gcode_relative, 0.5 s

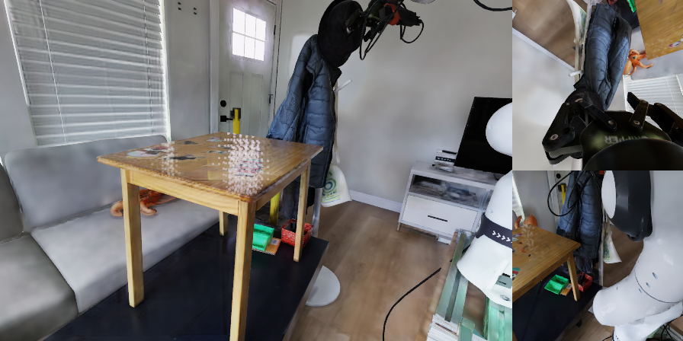R 549 -298 935, 70 -34 -63, 41 91 -3, 87. Camera 89 717 733, 64 -70 -30, -73 -69 5

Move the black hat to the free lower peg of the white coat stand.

G91 G1 X-12.2 Y-24.9 Z28.7 A-1.7 B-3.5 C-2.9 S87.0
